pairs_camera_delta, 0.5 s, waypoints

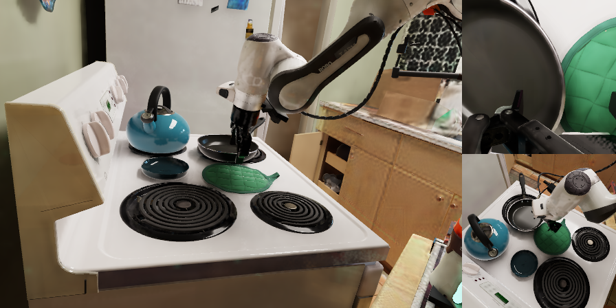R 14 -2 899, -17 79 59, 16 62 -77, 87. Camera 330, 12 -94 -32

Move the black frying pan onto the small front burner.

position x=-4 y=+4 z=+4 rotation rx=+0.1 ry=+1.2 rz=+0.6 grip=-53
